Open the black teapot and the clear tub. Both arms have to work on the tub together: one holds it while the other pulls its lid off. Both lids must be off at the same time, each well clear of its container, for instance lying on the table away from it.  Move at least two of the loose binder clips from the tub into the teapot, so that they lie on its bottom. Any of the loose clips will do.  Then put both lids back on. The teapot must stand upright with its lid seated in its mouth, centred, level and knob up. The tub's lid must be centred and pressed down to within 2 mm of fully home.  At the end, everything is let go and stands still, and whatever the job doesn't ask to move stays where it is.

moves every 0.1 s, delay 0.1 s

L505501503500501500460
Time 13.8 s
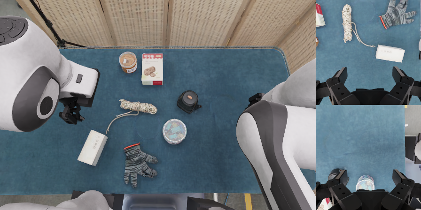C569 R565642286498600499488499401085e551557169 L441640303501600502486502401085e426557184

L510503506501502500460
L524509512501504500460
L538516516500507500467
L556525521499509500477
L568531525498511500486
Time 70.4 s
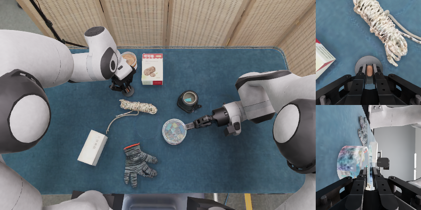C569 R528695299405518475482402495010e575577264 L461707348519597482430500428010e429568273

R501502501
R501502501
hold
hold
R500500500500500500514 L499495497499501500490
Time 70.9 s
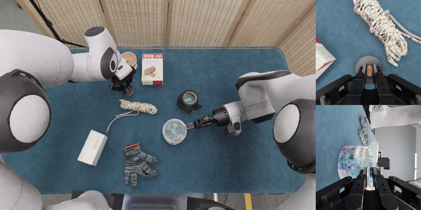C569 R528696300405519475482402495010e575577264 L461707348519597482430500428010e429568273

R500499500500500500507 L499489495498501500490
R500499500500500500507 L503473494
L507458493
R503497501 L515440493
R507497502 L524427492
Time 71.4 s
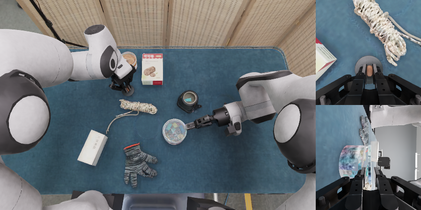C569 R529696300405519475481402495017e575577264 L462704348519596481430500429010e429567272

R514496503 L538433488499501501490
R519495503 L549445484
R520485501 L565465480500502500490
R519475498499497501500 L577480479500502500490
R511475496500497495500 L583488479499503500490
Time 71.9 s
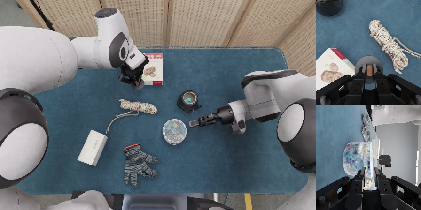C569 R534695303405520478480402495017e576576263 L478688347518597482429500430010e434561264

R504477495502497488500 L585491482
R495478491505497478500 L585492486500503499490
R487480487508497470500 L584494488
R480479481509497465500 L578496490500503500490
R478477477509497464500 L574497491500503501490
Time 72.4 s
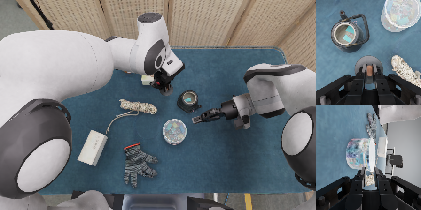C569 R536693306410538479463408492017e572569256 L510686339518596480426500433010e443563266

R474480473508497470500 L560498494
R472485471506497477500 L549498497
R464494468504497486500 L531501499
R458503468502498492500 L518503501
R463507472501499496500 L507501502
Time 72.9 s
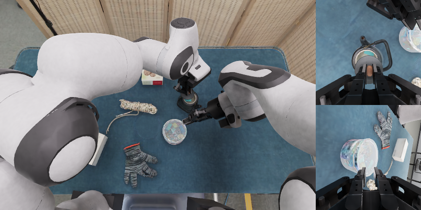C569 R525688302426565481437424484017e559556239 L530688336518596480425500434010e451569271

R469507478 L502498503
R482503484 L501494503
R491499489 L501492502
R497497491 L500491501
R498496492 L500491500
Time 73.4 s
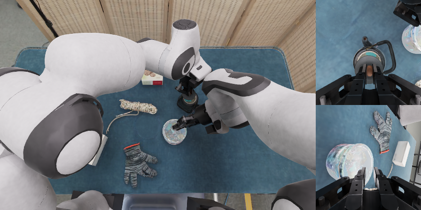C569 R516691298428566480436425484017e556555237 L532690337518596479425499434010e451571272

R498496492 L500492499
R498496493 L500493498
R498496496 L499494497
R499498498 L498495496
L497496497
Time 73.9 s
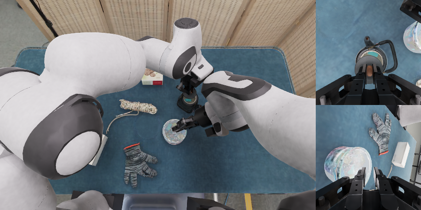C569 R515690296428567481435426483017e555554235 L532689337517597480425500434010e451570272

L496497497
R501502501 L497499498
R501502501 L497500498
R501502501 L498501498
R501502501 L498502499
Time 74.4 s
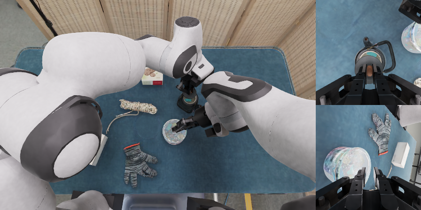C569 R515690295428567481435426483017e555553234 L532687337516597480424499435010e451570272

R500502501 L498502499
R500502501 L498501499
R500502501
R500502501
hold
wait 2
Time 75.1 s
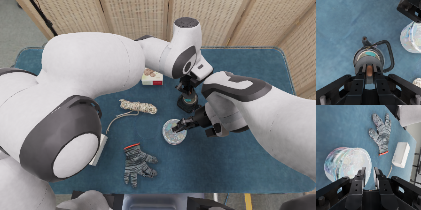C569 R515690295428567481435426483017e555554234 L531688336516597480424499434010e451570272

R500500502
R500499502
R500499503
R500499502
hold
hold
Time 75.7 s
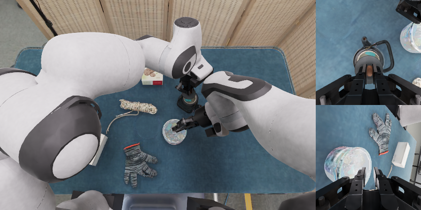C569 R515690296428567481435426483017e555554234 L531688336516597480424499435010e451570271

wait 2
R500504501 L502504499
R500507501 L503507497
R501512502 L505510496
R501516502 L506512495
R503515503 L507513496
R505513503 L508514496
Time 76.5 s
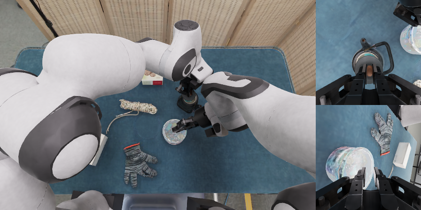C569 R516693296428567481436426483017e556555237 L532689335516597480424499435010e451570271

R507509504 L508512498
R508507503 L507510500
R509508503 L507508501
R510507502 L506507503
R510509502 L505506503
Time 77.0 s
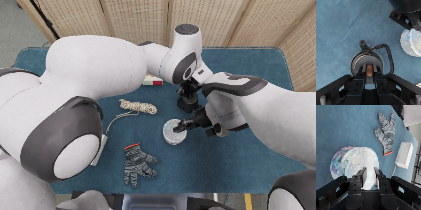C569 R517695296428567481436425483017e556556240 L532691333517597480424499435010e452570272

R509511502 L504504503
R508511501 L502502504
R507510501 L501500505
R507509501 L500499504
R506507501 L500499503
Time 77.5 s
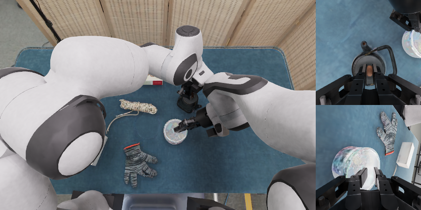C569 R518696297428566481436425483017e557557241 L534693334517596480425500434010e452571272

R506507501 L500502500
R506507500 L499505499
R506507500 L499508498
R506507500 L499510498
R506507500 L499510498
R506507500 L499510498
R506507500 L499510498
R506507501 L499510498
R506507500 L499509498
R506507501 L499509498
R506507501 L499509498
R506507500 L499509498
R506507500 L499509498
R506507500 L499509498
R506507500 L499509498
R506507500 L499509498
R506507500 L499509498
R505500498499500500500 L499506498
R503494496 L499503498
R507486498499500502500 L499500498500501500490
R511479501 L499497498
R524479505498500506500 L499497498
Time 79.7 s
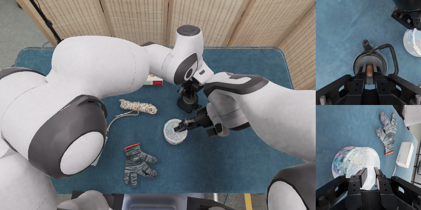C569 R518696297427566481437425483017e557557241 L534693335517597481424500434010e453571273

R536480508497499508500 L499497498
R545483510497499510500 L499497498
R549488512496499511500 L499497498
R539492509496498510500 L499497498
R527495506496497509500 L499497498
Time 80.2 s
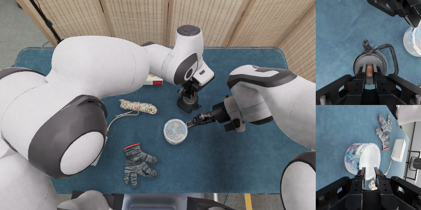C569 R532691301421558482443419486017e562558243 L534693335517597481424500435010e453571273

R512497502497496506500 L499497498
R502496499497496503500 L499497498
R498495496498496502500 L499497498
R497493495498496501500 L499497498
R497492495498496501500 L499498498
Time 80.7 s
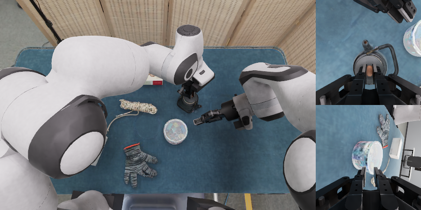C569 R538692304418554482448416487017e566561248 L534693335517597481424500435010e453571273

R497492495498496501500 L499498498
R498493496499497500500 L498498499
R499495497 L497498499
R499497498 L497499499
R499497499 L497500499
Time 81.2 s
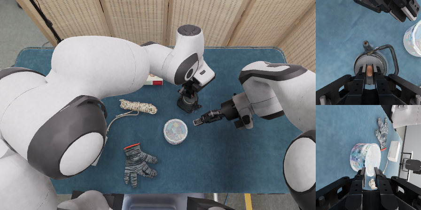C569 R537691303418553478449415486017e566561248 L534692334517597481424500435010e453571272

R499497499 L497500499
R500497499 L498501499
R500497499 L498501499
R500498499
hold
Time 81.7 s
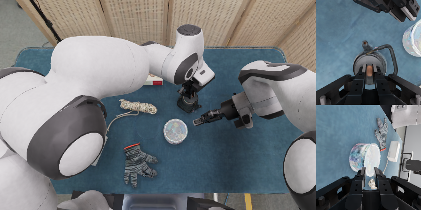C569 R537690303418553478449415486017e566561247 L534692334516597480424500435010e453571272

R500500498
R500501498
R500501497
R500501498
hold
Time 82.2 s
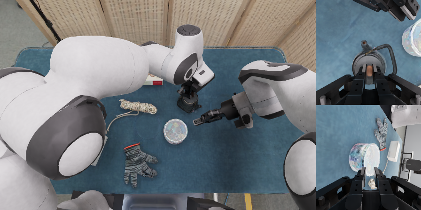C569 R537690303418553478449415486017e566561247 L533692334516597480424500435010e453571272

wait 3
L501502500
L501504501
L501506500
L501508501
L502509501
L502510502
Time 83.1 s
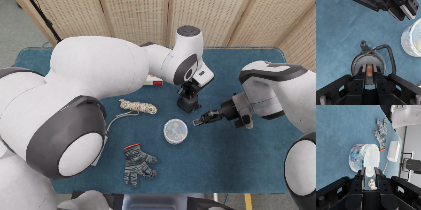C569 R537690302418553478449415487017e566561247 L533693333516597480424499435010e453571272

L502510502
L503510502
L503510502
L502510502
L502510503
L503510502
L503509502
L503509503
L503509503
L503509503
L503509502
L503509502
L503509502
L502505503
L502501503
L502501503
L502501503
L502501503
L502501503
L502501503
L502501503
L502501502
L502500501
L502498500
L502496500
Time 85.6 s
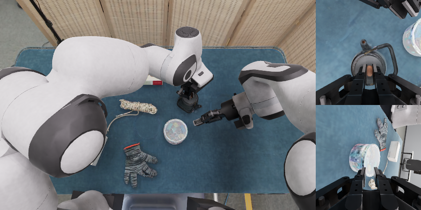C569 R537690302418553478449415486017e566561247 L533694334517597480424500435010e453572273

L502495501
L502495501
L501496500
L500497499
L499498499
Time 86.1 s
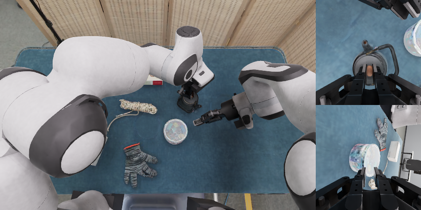C569 R537690302418553478449415486017e566561247 L534694334517597481424500435010e453572273

L499498499
L499498499
L499498499
L499498499
L499498499
L499498498
L499499498
L499499498
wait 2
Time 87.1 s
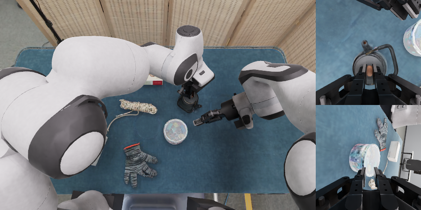C569 R537690302418553478449415486017e566561247 L534693334517597481424500435010e453571273

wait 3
L500502500
L500503500
L500505500
L500506500
L500507500
L500508500
L500508500
L500508500
L500508500
L500508500
L501507500
L501505501
L501503502
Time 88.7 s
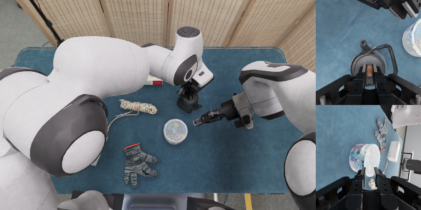C569 R537690302418553478449415486017e566561247 L533694334516597480424499435010e453572273

L502501502
L502501502
L502501502
L501501502
hold
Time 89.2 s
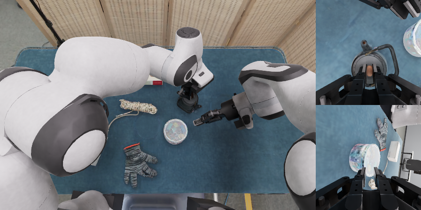C569 R537690302418553478449415486017e566561247 L534695334516597480424500435010e453572273

hold
hold
L499501501500500500524
L499501500500500500524
L499494500500500500523
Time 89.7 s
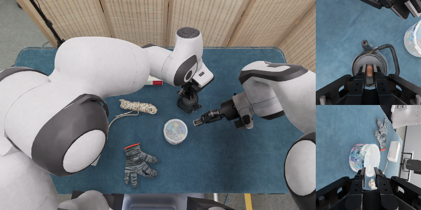C569 R537690302418553478449415486017e566561247 L534695334517597480424500435015e453572273

L498486499500500501515
L495471504500500500506
L491456510
L488453511
L486455508
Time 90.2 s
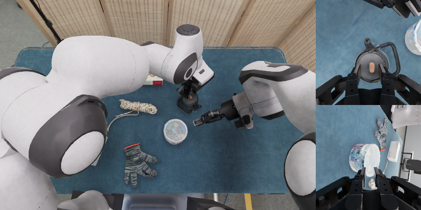C569 R537690302418553478449415486017e566561247 L534691337517597482424501434034e453571272

L489467502
L493479496497502500500
L496487493496502500500
L497490492496502500500
L497491492496502500500
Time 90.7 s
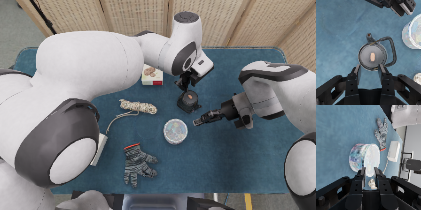C569 R537690302418553478449415486017e566561247 L531684340517597484425502434034e451568270

L498490493497502500500
L498490494497502499500
L498491497
L498494499
L498498500
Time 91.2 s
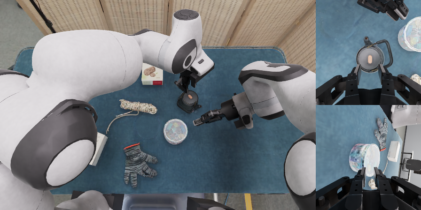C569 R537690302418553478449415486017e566561247 L531681338517597480424500435034e450568269

hold
L501502499
L501502499
L501502499
L500503500
L500503500
L500503500
L500503500
L500503500
L500502500
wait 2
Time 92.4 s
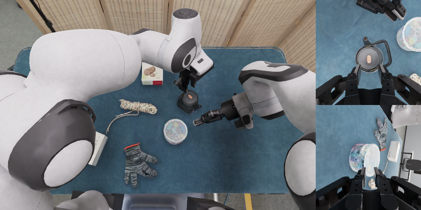C569 R537690302418553478449415486017e566561247 L530681338517596480424500435034e450567269

hold
hold
hold
hold
hold
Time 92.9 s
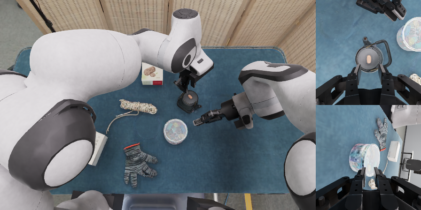C569 R537690302418553478449415486017e566561247 L530681338517596480424500435034e450567269

hold
hold
hold
hold
hold
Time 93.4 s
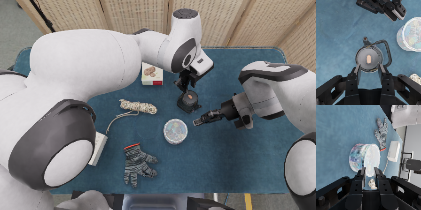C569 R537690302418553478449415486017e566561247 L530681338517596480424500435034e450567269

done
